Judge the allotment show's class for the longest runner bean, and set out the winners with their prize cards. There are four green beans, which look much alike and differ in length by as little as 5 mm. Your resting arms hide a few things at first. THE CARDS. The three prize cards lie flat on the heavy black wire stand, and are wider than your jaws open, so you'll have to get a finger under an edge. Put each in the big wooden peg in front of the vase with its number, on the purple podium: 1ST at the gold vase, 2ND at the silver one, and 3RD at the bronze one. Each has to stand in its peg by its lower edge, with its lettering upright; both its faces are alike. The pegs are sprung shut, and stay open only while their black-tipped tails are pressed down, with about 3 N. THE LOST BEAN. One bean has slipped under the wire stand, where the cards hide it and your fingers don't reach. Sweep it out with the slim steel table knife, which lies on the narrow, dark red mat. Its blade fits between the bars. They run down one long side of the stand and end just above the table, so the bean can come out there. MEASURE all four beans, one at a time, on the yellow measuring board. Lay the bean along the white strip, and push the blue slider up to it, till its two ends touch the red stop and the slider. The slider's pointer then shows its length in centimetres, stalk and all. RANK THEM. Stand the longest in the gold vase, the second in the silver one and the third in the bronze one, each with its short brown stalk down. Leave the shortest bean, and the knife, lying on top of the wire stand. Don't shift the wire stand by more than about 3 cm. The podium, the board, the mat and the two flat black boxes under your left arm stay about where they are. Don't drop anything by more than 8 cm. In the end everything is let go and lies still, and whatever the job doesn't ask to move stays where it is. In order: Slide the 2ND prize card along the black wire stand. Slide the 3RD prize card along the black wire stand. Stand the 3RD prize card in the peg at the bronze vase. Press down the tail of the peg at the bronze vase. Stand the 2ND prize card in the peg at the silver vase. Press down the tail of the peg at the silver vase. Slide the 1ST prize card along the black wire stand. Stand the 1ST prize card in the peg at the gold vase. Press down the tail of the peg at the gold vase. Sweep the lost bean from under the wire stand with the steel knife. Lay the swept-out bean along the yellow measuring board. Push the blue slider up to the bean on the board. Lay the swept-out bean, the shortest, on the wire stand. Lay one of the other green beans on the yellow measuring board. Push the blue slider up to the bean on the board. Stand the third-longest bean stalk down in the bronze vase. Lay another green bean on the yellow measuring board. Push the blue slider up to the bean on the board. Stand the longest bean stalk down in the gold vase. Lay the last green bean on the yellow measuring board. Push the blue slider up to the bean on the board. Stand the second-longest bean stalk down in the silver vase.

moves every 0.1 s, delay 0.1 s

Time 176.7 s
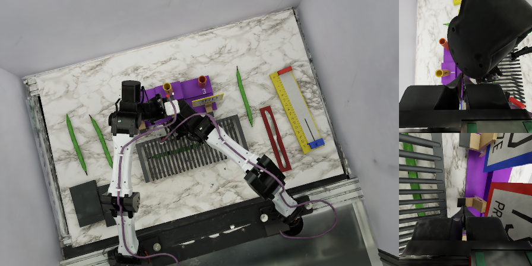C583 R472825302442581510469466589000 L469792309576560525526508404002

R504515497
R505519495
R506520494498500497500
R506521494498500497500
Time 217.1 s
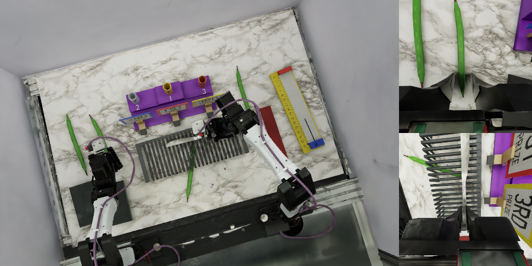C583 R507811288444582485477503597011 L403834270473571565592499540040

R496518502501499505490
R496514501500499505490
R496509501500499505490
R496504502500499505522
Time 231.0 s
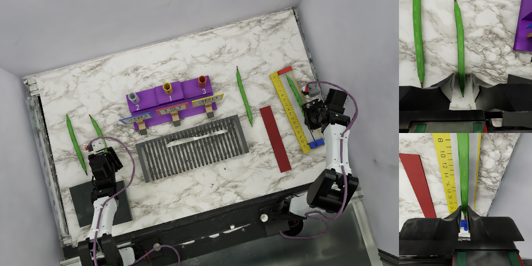C583 R597825303487594532593501536015 L403834270473571565592499540040

R500498500
R500498500
R500498500
R500498500
R500502500
R500506500
R501511501
R501513502
R502514503
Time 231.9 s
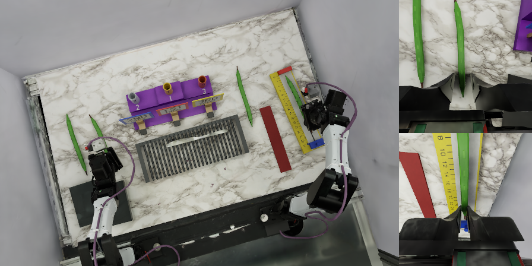C583 R597827303487594532593501536015 L403834270473571565592499540040

R502516503
R502514502
R502512502
R502510502499500500522
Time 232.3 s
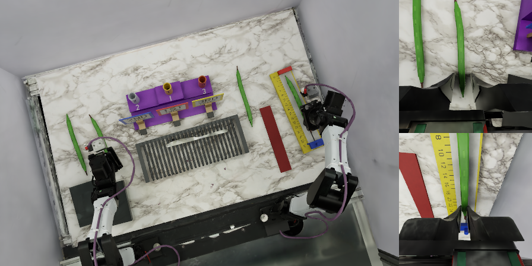C583 R597828303487593533593500536015 L403834270473571565592499540040

R501510501498500500522
R501510500498500500520
R501510498
R500508498
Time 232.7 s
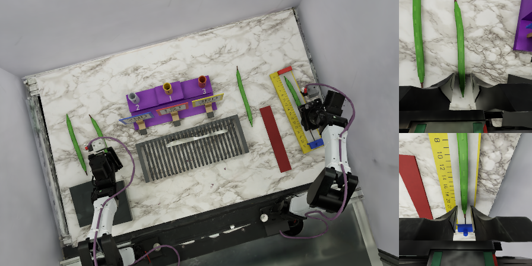C583 R597829304488593535593499536036 L403834270473571565592499540040

R500505498
R501502499
hold
hold
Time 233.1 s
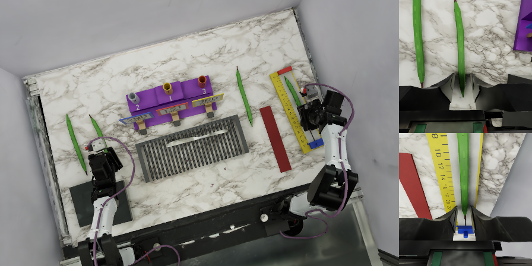C583 R597831304487594533593500536036 L403834270473571565592499540040

R501484499
R501468499
R504455490502505499507
R509443484506510499507
R515452468510518498505
R519465456513526498500
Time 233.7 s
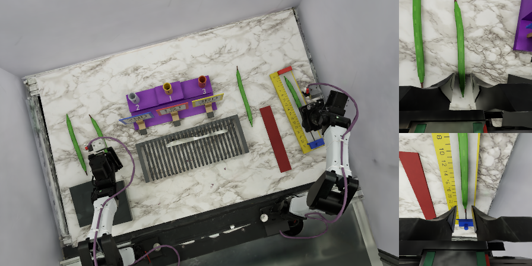C583 R598823301488593535594499533042 L403834270473571565592499540040

R519485447512530498500
R521494451513531498500
R520499471513526497500
R518502484512520497500
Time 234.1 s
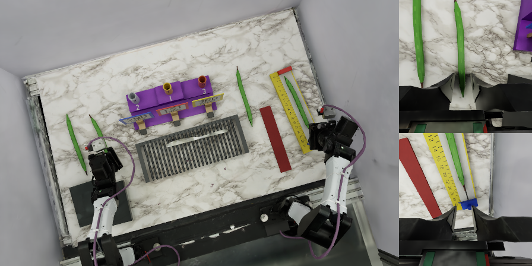C583 R603819284499589545600497508042 L403834270473571565592499540040

R513506498509512497500
R509509504507508497500
R508507507506506497500
R507506508505505497500
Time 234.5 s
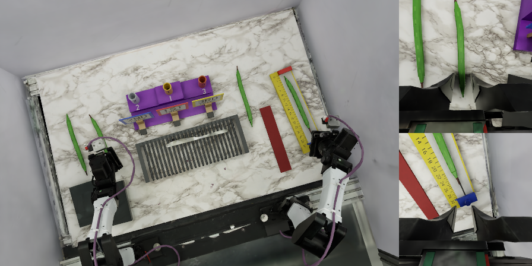C583 R605824280505587549600496498042 L403834270473571565592499540040

R507506508504504498500
R507507506503504498500
R506505505502504498500
R505501504502504498500
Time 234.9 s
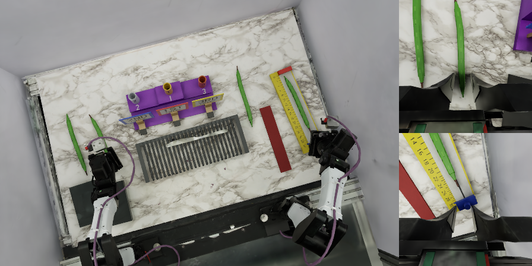C583 R605827280506586550600495497042 L403834270473571565592499540040

R505497504503504498500
R505497504503504498500
R505497504503504498500
R505497504502503498500
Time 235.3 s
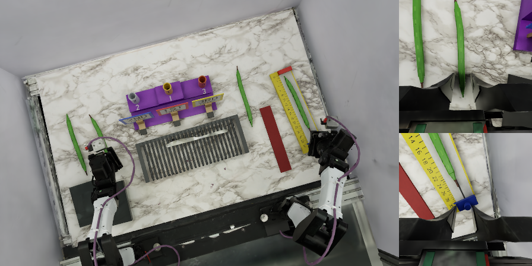C583 R605828280506586551600495496042 L403834270473571565592499540040

R505496504502503498500
R505497503502502498500
R505496503502502498500
R505496503502501498500
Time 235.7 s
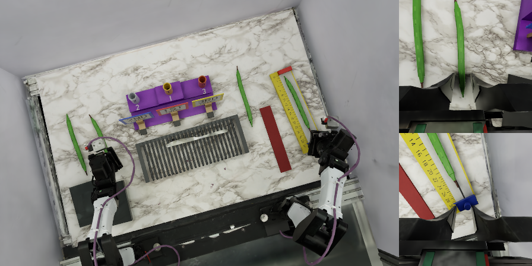C583 R605828281506586551600496495042 L403834270473571565592499540040

R505496503
R505497503
R505497503
R504497503
R504497503
R504497502
R504497502
R504497502
R504497502
R504497502
R504497502
R505494503
R506491503501501497500
R506491503501501497500
R506492503
R506493503
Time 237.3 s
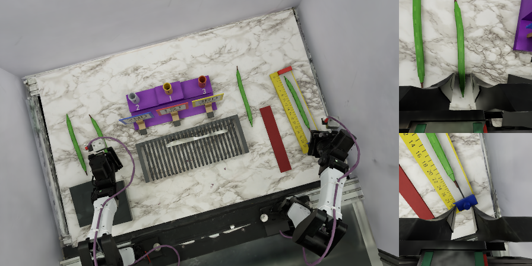C583 R605827281507585552600495494043 L403834270473571565592499540040

R505493503
R505494503
R505493503
R505495503
R505497503
R504497503501500498465
R504497503501500498465
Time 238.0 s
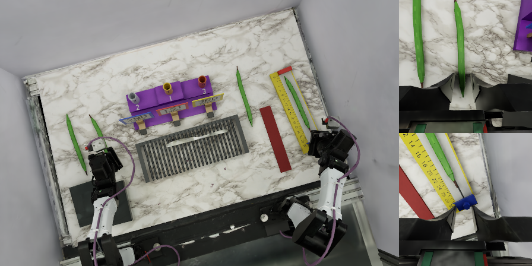C583 R605827281507585552600496494039 L403834270473571565592499540040

R507497504501501497474
R507497504501501497475
R507497504501501497475
R507497504501501497490
R507497504501500497490
R507497504
R507497504
R507497504
R506497504
R506497504
R506497503
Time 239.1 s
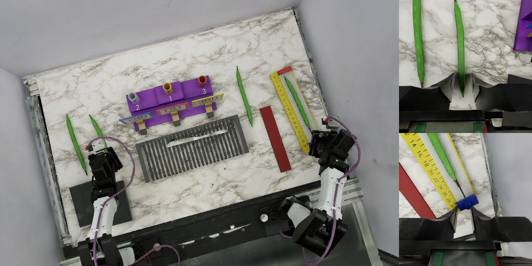C583 R605827281506586551600496494034 L403834270473571565592499540040

R505497503
R505497503
R505497503
R504497503
R504498503
R503498503
R502498503
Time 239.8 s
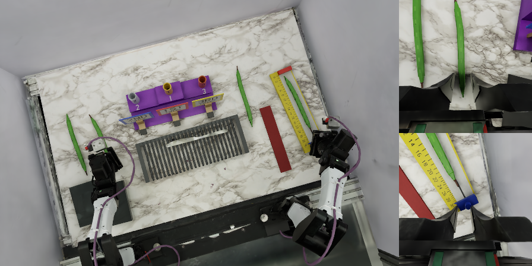C583 R606827281507586551600495494034 L403834270473571565592499540040

R500499502
R498499501
R486505495498499506491
R482507493497499509492
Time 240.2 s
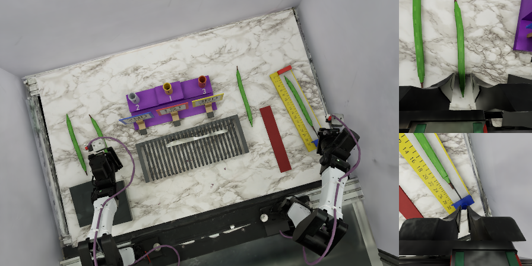C583 R611825283516583554599486493017 L403834270473571565592499540040

R482507493497499509492
R480507498497499509490
R480507504497499508490
R481505510498498506490
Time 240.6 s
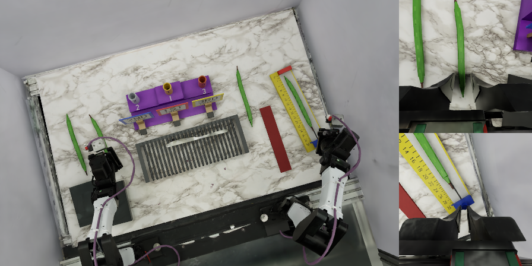C583 R610826283515583553599488491017 L403834270473571565592499540040

R481505514498498506490
R480505516499498506490
R480505516499498506490
R482505512499498506490
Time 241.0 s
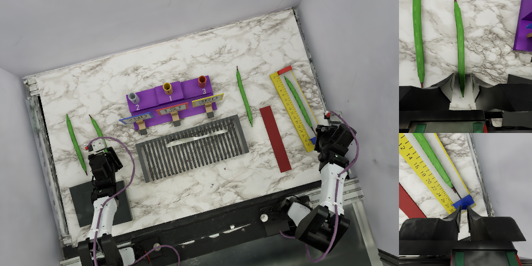C583 R609826286515584552599488490017 L403834270473571565592499540040

R483505512499498506490
R483505511499498506490
R483505512499498506490
R484505511499498506490
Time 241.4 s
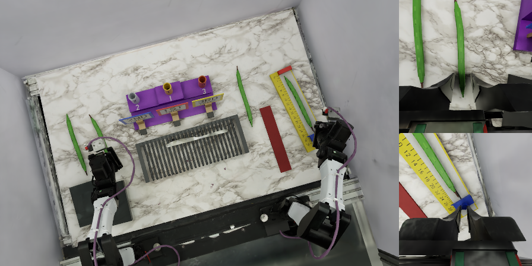C583 R607826289515584552599488490017 L403834270473571565592499540040

R484505511499498506490
R484505510499498506490
R484505510500498506490
R485505508500498505490
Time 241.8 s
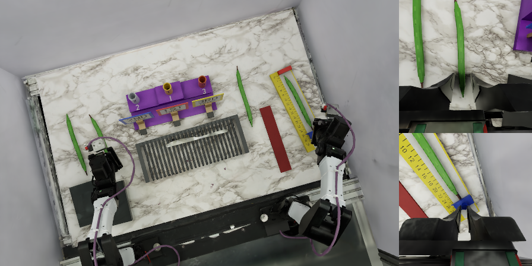C583 R606826292515584552599488490017 L403834270473571565592499540040

R486505506500497505490
R487505505500497505490
R487505504499497505490
R487505504499497505490
R487505504499497505490
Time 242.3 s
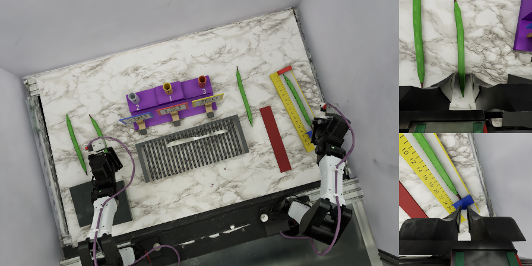C583 R606826292515584552599488490017 L403834270473571565592499540040

R488505503499498505490
R490505500499498505490
R490505500499498505490
R490505500499498505490
R490505500500498504490
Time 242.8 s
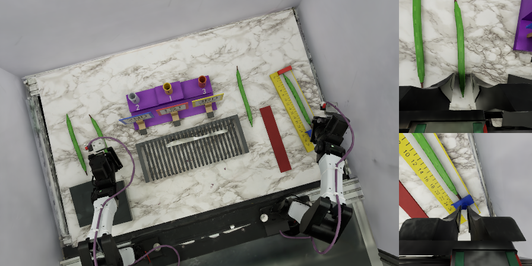C583 R605826293515584551599489490017 L403834270473571565592499540041

R491505500500498504490
R491505500500498504490
R491505500500498504490
R491505500500498504490
R491505500500498504490
R491505500500498504490
R491505500500498504490
R494505495500497504490
R498505490500496504490
R501504485500495504490
R504504480500494504490
R505504476500493504490
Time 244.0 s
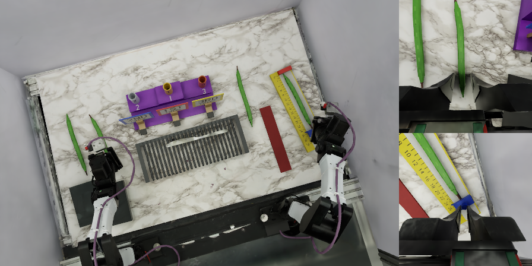C583 R605826293514584552599490490017 L403834270473571565592499540041

R508504470499493501490
R511504466497494499490
R513504464496495497490
R511504468495495497490
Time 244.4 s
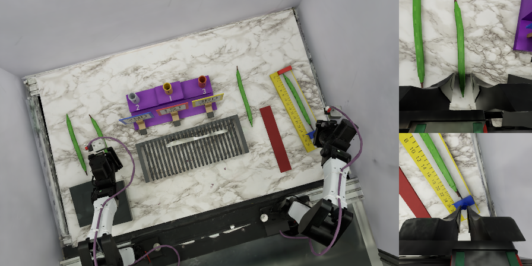C583 R607826291505583556600497495016 L403834270473571565592499540041

R509504473495496496490
R507504477495497495525
R507504479495498494525
R507504478495498495522
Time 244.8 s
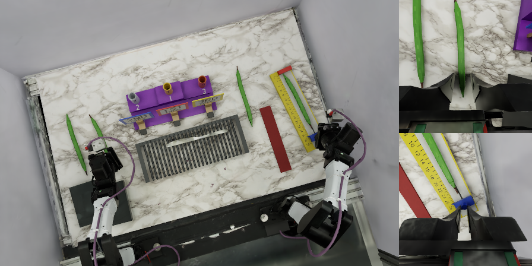C583 R608825289503582557600498498028 L403834270473571565592499540041

R504508476493500497500
R501512475492501499500
R496515478491501501500
R494514481492501502500
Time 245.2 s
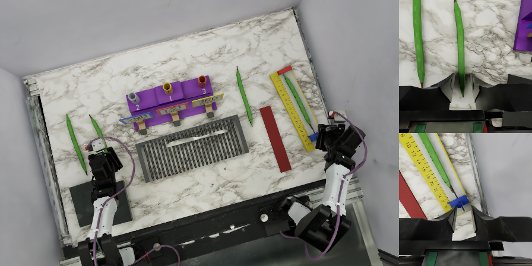C583 R611824287507581558600492499040 L403834270473571565592499540041

R495510487494501503500
R497505494497501502500
R498485499
R499468502
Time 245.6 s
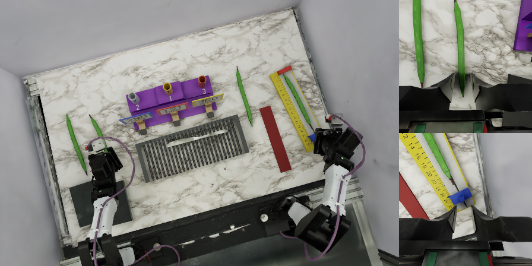C583 R609827283506585552600493499040 L403834270473571565592499540041

R493462517500496501500
R490460535501492500500
R486471538500491500500
R479489539496489502500
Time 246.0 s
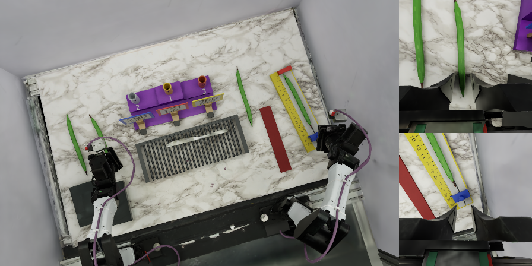C583 R609817287505585553600493502040 L403834270473571565592499540041

R477499537494489503500
R478500542494489503500
R478497547496488502500
R478496548497488502500
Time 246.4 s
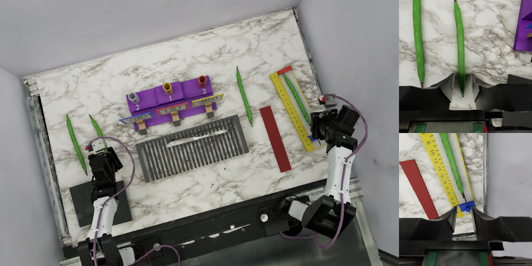C583 R603817296498588547599495514040 L403834270473571565592499540041

R478496547497488501500
R477497546497487501500
R476498546496486502500
R477499544496486502500
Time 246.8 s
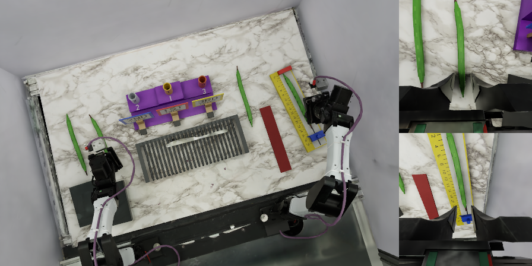C583 R597816311491590542596497527040 L403834270473571565592499540041

R479510537496488502500
R480520527497490502500
R483520516498493503500
R487519511499495503500
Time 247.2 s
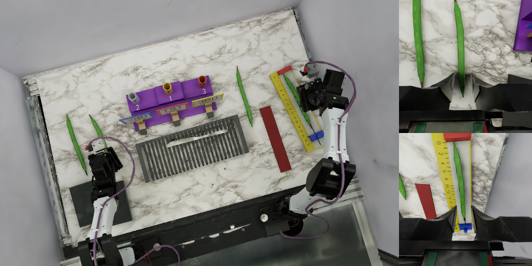C583 R594819321487592538593498536040 L403834270473571565592499540041

R490516512502496503500
R491512512503497502500
R491514512503497502500
R490517510502497503500
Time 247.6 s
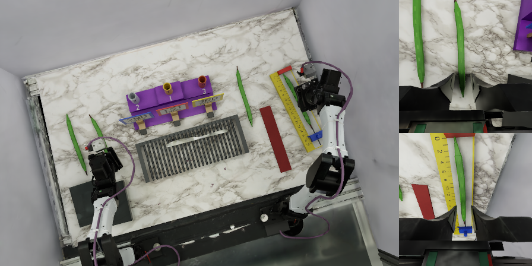C583 R593823321487593535592499538040 L403834270473571565592499540041

R490518509502497503500
R490519509502498503500
R490516509502498503500
R490515510503498503500
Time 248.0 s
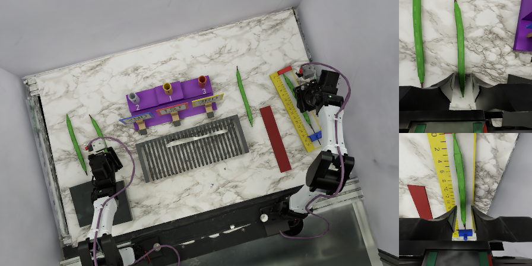C583 R593827321486593535592499538040 L403834270473571565592499540041

R490515510503498503500
R490515509503498503500
R490512509502498503500
R490509509502498503500
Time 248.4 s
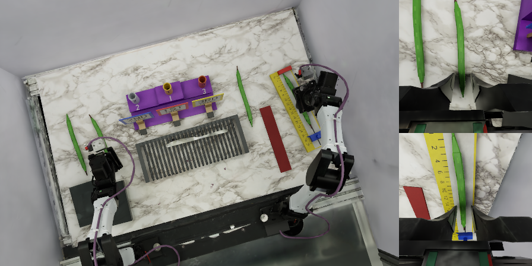C583 R593829321487593535592499538040 L403834270473571565592499540041

R490507509502498503500
R490506509502498503500
R490506509502498503500
R490506509502498503500
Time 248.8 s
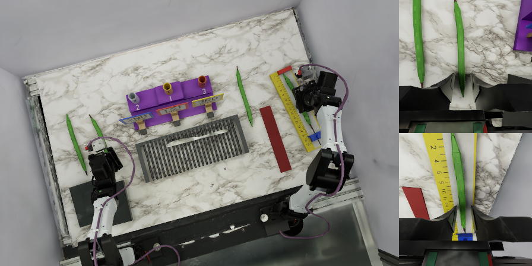C583 R593830321487593535592499538040 L403834270473571565592499540041

R490505507502498503500
R492502506502498502500
R494502504
R497502501
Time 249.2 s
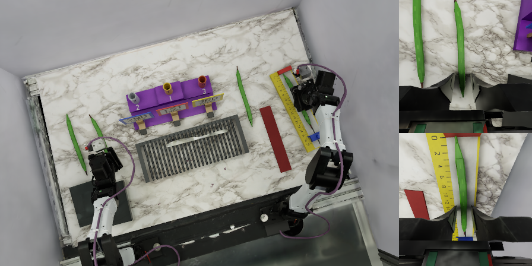C583 R591831323484592537592499540040 L403834270473571565592499540041

R499502500
R500502499
R500502499
R500502499
R500502499
R500502499
R500502499
R500502499
R500502499
R500502499
R500502499499501500460
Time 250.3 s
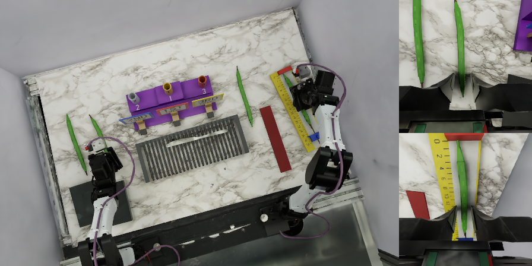C583 R591831324484591538591500540040 L403834270473571565592499540041

R500502499499501500461
R501502498499501500475
R501502497498501500485
R501502497498501500485
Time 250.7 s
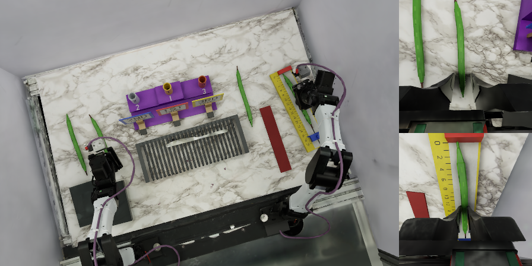C583 R591831324483591538591500541017 L403834270473571565592499540041

R501502497498501500485
R501501497
R501502497
R500484497
R499466497499500500490
R493446493499498500490
R488427492501496500490
R470423480503486500490
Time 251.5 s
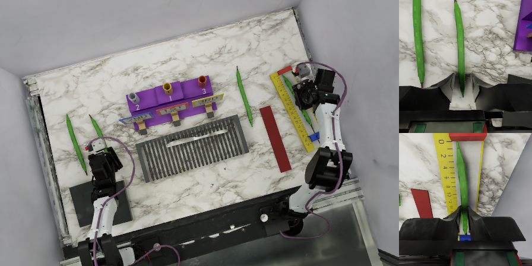C583 R590829323483592535591502541017 L403834270473571565592499540041

R453422466505477500490
R439426454506469501490
R432434448505465502490
R431448443503463502490
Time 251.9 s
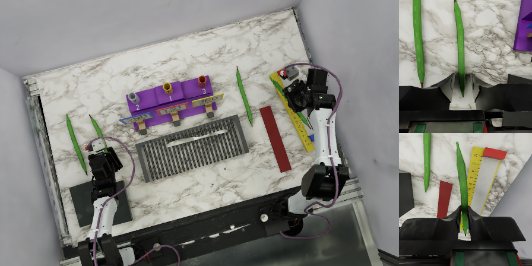C583 R578813318477592533583501556017 L403834270473571565592499540041

R433459442501463501490
R435468443501464500490
R437472446501466500490
R440477450502469501490 L500500500500500500460
